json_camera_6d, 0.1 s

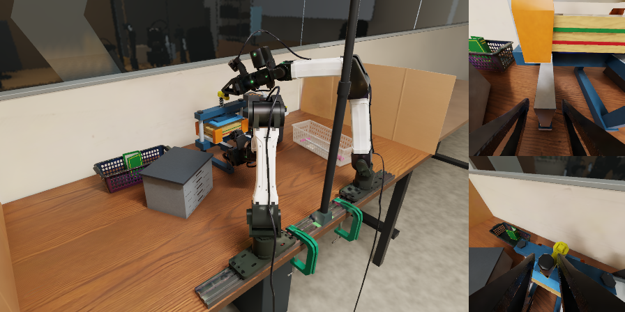R -31 -264 1158, -84 16 51, 41 -43 81, 33. L -20 -8 1198, -65 -1 76, 72 -34 61, 50. Camera 646, -1 -88 -47
{"right": {"position": [-0.031, -0.264, 1.158], "rotation": [-0.346, -0.889, -0.299, 0.409, -0.429, 0.805], "gripper": 0.033}, "left": {"position": [-0.020, -0.008, 1.198], "rotation": [-0.254, -0.940, -0.228, 0.716, -0.342, 0.609], "gripper": 0.050}}

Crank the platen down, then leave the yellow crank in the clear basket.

{"right": {"position": [-0.031, -0.264, 1.158], "rotation": [-0.346, -0.890, -0.298, 0.411, -0.429, 0.804], "gripper": 0.031}, "left": {"position": [-0.020, -0.008, 1.198], "rotation": [-0.249, -0.941, -0.228, 0.716, -0.337, 0.611], "gripper": 0.050}}
